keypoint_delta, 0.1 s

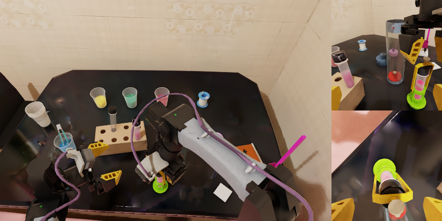R -14 624 280, -25 96 -11, -70 -10 71, 68. L -166 590 296, 85 6 52, 52 0 -85, 93. Camera 788, 0 77 64, 100 0 0

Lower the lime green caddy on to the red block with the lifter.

R501478497483503515490491508 L505507507504492476515488492
